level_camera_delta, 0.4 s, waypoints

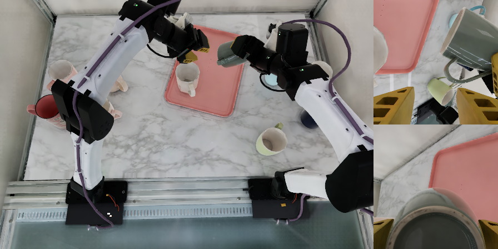R 175 600 442, -45 56 70, 75 66 -3, 74. L 43 585 420, 68 73 6, 72 -68 14, 37. Camera 810, 0 95 32, 100 0 0

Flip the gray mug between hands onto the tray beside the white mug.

R492389411530515575460 L511376480492508449501
